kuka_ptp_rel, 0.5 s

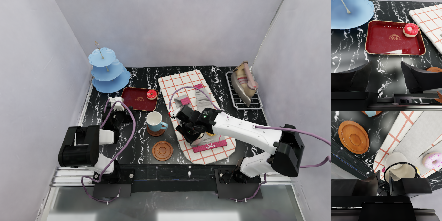R joints 57 85 64 -52 2 7, 162 -64 110, 21 24 -95, 75 -66 0, 28. L joints 4 88 16 48 13 0, 350 283 46, 91 -17 -37, -14 -99 10, 91. Camera -124 33 850, 51 2 -86, 0 -100 -3

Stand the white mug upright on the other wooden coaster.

R: PTP_REL {A1 1.47, A2 0.77, A3 9.30, A4 -9.94, A5 0.14, A6 0.69}
R: GRIP(0.0)
